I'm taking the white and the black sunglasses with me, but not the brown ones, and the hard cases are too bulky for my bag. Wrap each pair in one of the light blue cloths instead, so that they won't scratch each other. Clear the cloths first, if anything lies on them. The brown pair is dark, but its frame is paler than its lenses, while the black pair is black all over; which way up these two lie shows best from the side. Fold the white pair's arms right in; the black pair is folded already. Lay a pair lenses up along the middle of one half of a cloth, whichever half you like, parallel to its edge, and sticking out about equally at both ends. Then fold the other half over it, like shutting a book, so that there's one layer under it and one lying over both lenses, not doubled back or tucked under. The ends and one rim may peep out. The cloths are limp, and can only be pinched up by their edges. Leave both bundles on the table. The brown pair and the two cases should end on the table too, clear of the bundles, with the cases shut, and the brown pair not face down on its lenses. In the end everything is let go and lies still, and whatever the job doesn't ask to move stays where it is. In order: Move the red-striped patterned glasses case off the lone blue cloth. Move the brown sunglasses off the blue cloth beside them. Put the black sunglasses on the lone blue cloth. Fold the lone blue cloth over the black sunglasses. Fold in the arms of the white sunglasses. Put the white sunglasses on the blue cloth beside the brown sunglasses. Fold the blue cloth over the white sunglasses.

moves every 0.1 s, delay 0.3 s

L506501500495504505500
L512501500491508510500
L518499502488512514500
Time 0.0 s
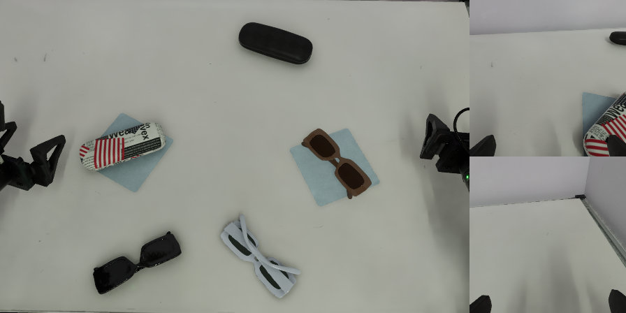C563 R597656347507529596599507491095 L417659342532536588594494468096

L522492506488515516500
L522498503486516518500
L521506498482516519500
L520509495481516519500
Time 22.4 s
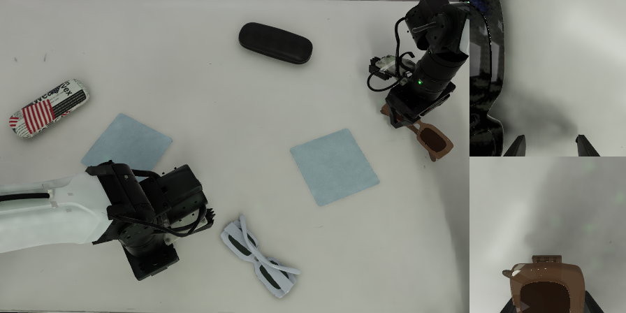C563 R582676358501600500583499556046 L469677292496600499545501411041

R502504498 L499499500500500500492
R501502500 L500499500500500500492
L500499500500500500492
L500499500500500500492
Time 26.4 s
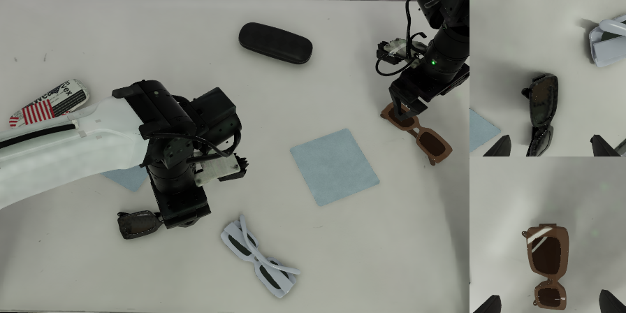C563 R582663357502600497581501558079 L481662310496600498535500406069

R500487500
R500494499
hold
R500504500
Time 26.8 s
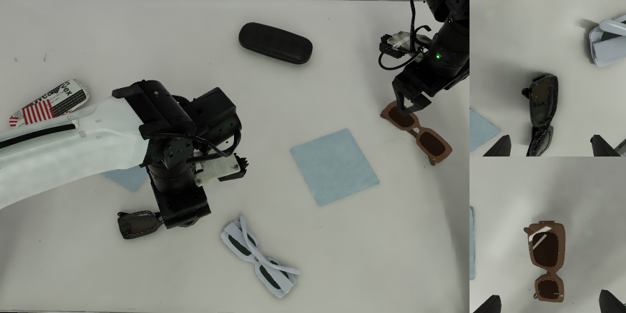C563 R582658357501600500581499558079 L481662310496600498535500406069

R500505500
R500505500
R500504500
R499504500
R499504500
R499504500
R500504500
R500504500
R500504500 L498502502500501500495
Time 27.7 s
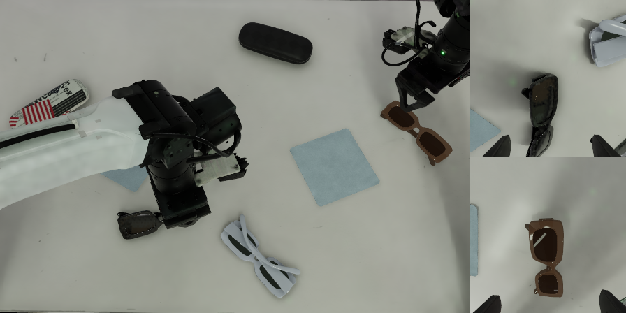C563 R582657357500600500581500558079 L481662310496600498535500406069

R500504500 L497504503500502500495
R500504500 L495507505500503500492
R500504500 L493509506500504500492
R500504500 L492511506500504501492
R500504500 L490514505500504501492
R500503500 L492512503500503501492
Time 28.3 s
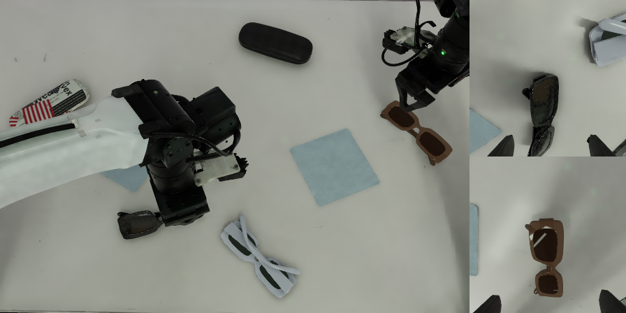C563 R582657357500600500581500558079 L481663310496600499533500406060

R500502500 L493511502500502501492
L495511503500502501492
L495515503500501501492
L494518504500501501492
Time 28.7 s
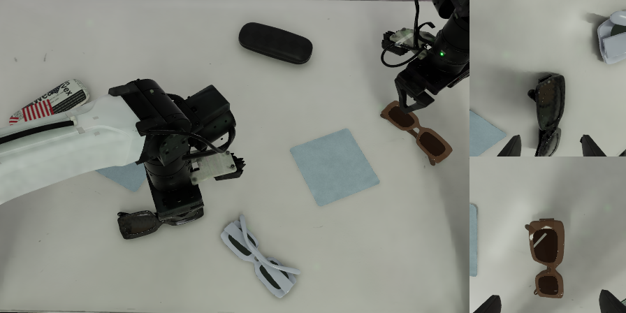C563 R582658357501600499581500558079 L479664311496600499531500405049

L493521504500500502492
L493520505500500502492
L494518505500500501492
L493516507500500501492
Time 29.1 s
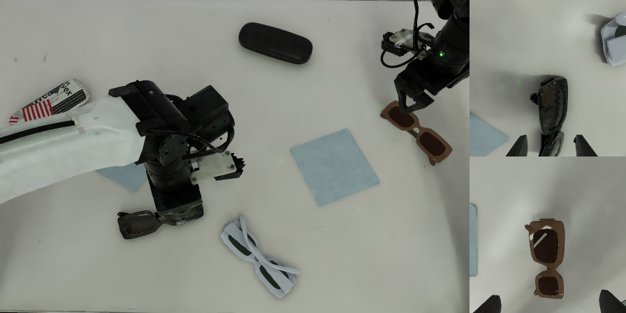C563 R582658357501600499581500558079 L479666312497600499530500405038

L492515508500500501492
L493513506500500502492
L493512506499501502492
L493512506499501502492
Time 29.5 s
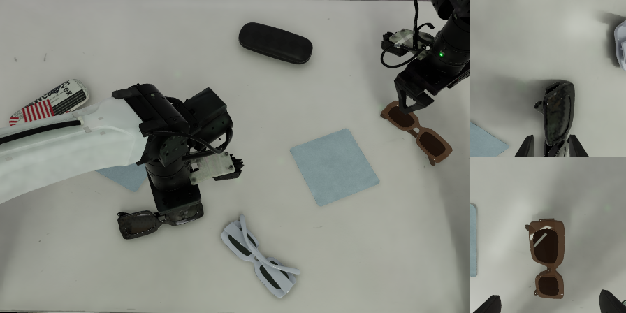C563 R582658357501600499581500558079 L479669314497600499530500405026

L494510506500501501492
L495507505500500501492
L497505503501500500494
L497505502500500500495
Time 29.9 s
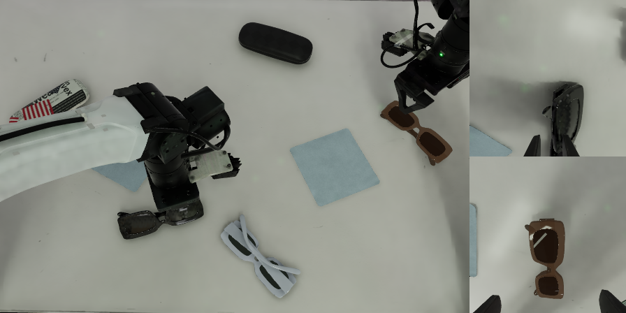C563 R582658357501600499581500558079 L477671315496600498530500405015

L497505502
L497505501
L497505501
L497505499
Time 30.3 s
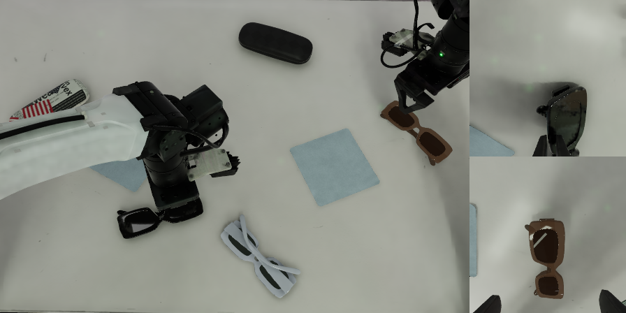C563 R582658357501600499581500558079 L477671316496600499530500405004

L497504499
L498503499
L499502499
hold
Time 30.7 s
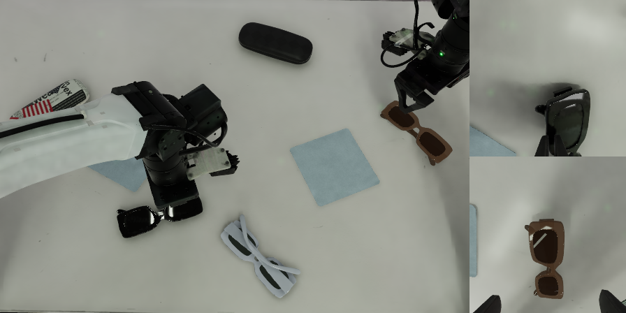C563 R582658357501600499581500558079 L477672316497600499530500405004

hold
hold
hold
hold
